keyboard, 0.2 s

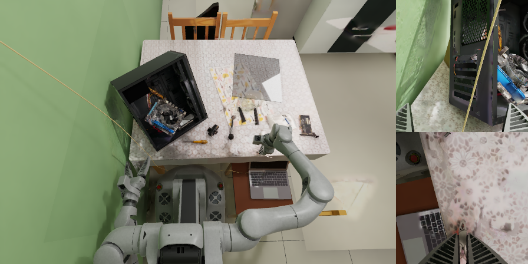R 414 1224 392, 1 100 0, 21 0 98, 9. L -318 1061 290, -4 35 93, 94 -30 15, 119. Camera 1242, 1 92 40, 100 -1 0

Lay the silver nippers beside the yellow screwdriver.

R> x9
